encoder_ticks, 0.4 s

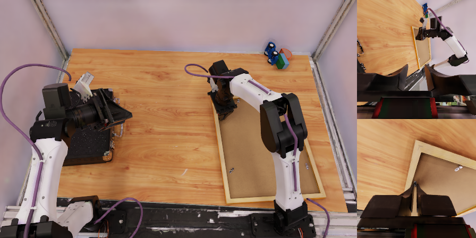R joints 24 125 98 -50 1 5, 399 -128 26, 21 7 -98, 33 -94 0, 8. L joints 7 58 55 -38 49 -27, 256 197 253, 59 -68 -43, -14 -61 78, 51. Camera -171 12 950, 51 3 -86, 2 -100 -2
2323,3474,3162,1476,2057,2100,8,2127,2708,2677,1616,2601,1738,51

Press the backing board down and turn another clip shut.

2329,3506,3148,1456,2010,1864,6,2127,2708,2677,1616,2601,1738,51
